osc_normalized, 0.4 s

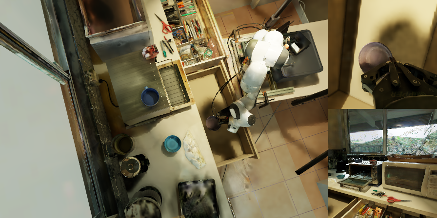R 334 377 131, 31 -19 -93, -93 -27 -26, 4. Camera 796 507 1773, -3 -18 -98, -98 19 0

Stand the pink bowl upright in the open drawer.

[0.002, 0.002, -0.187, 0.000, 0.000, 0.000, 1.00]
